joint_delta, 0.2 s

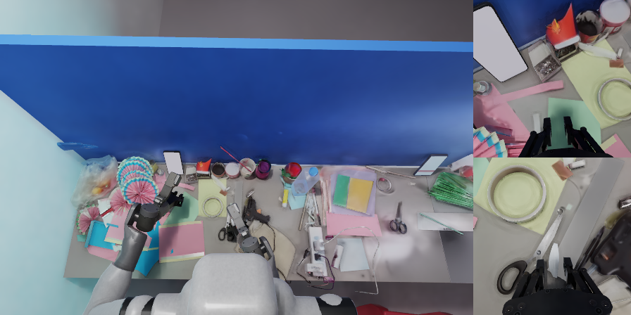R joints -22 0 -32 -110 -8 56 -4, 300 3 33, 50 26 -82, 45 -89 0, 27. L joints 9 39 8 -116 -35 62 -3, 404 232 112, 53 -24 -81, -41 -91 -1, 18. Camera 78 5 1322, 38 -1 -93, 0 -100 1

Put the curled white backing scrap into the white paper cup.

R513494504528502486501499 L500500500500500500500501
